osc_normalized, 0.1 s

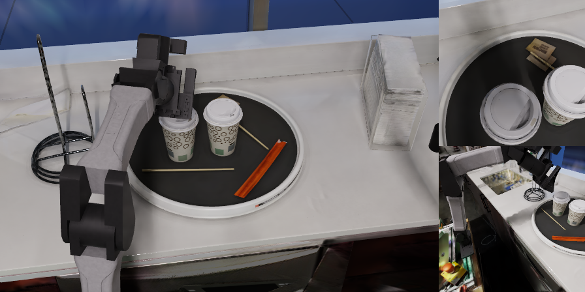R 498 -94 217, 77 -14 -63, -18 -98 0, 74. Camera -435 -180 965, 74 -2 -67, -2 -100 0

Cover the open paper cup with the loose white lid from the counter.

[0.003, 0.001, 0.000, 0.000, 0.000, 0.000, -1.00]
